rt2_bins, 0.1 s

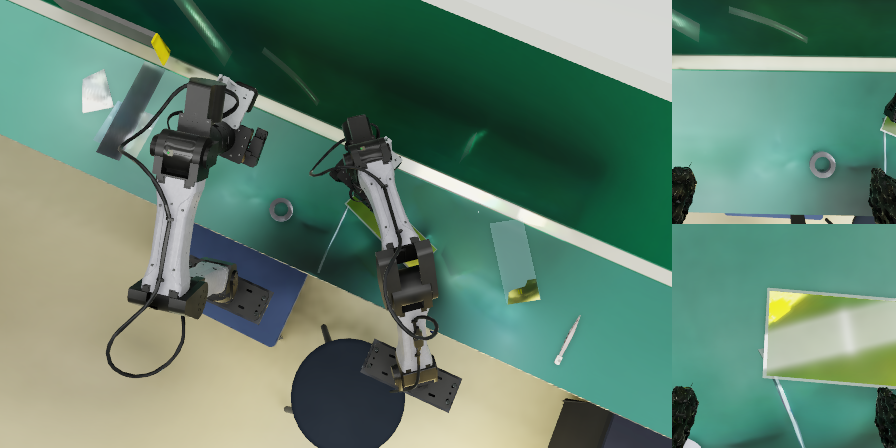R 322 35 68, -3 2 -100, -30 -96 -1, 94. L 271 273 324, 49 1 -87, 0 -100 -1, 94. Camera -12 -55 1403, 18 8 -98, 41 -91 0

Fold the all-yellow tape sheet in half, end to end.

0 128 128 128 128 128 128 0 128 128 128 128 128 128 0
